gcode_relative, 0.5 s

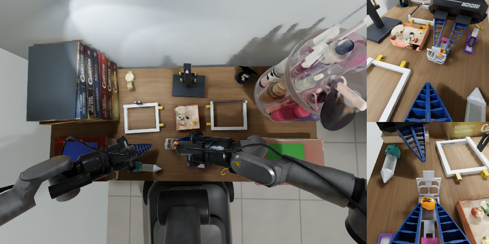R 282 13 26, 9 76 -64, 99 -12 1, 22. L 283 127 41, 26 -78 -57, -95 -32 0, 0. Camera 319 -39 700, 7 4 -100, -5 -100 -5

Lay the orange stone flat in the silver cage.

T1 G91 G1 X0.0 Y-0.7 Z-4.1 A-0.1 B-0.1 C0.0 S15.6
